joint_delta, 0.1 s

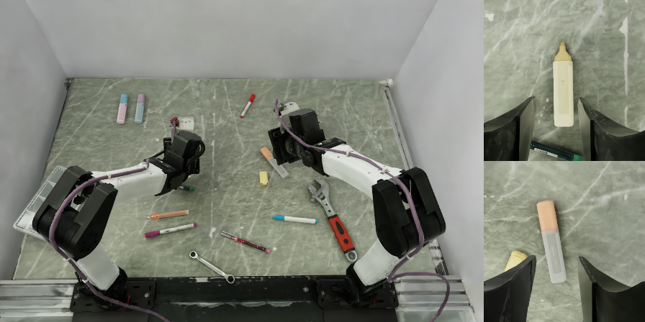R joints 24 94 57 -8 0 -1, 383 -135 88, 65 29 -70, 42 -91 0, 44. L joints -32 96 48 2 -27 -20, 371 151 54, 78 4 -63, 2 -100 -4, 43. Camera -180 15 950, 52 -3 -85, -2 -100 3

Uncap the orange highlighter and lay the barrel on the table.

R489519487522432434499 L500486502519493493501
